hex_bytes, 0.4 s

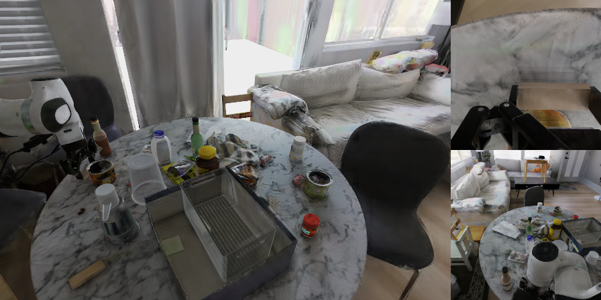R -502 561 657, 1 100 1, 17 -1 99, 75. Camera 583, 1 57 82, 100 -1 0

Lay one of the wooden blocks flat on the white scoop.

6B167354281780176D9A4
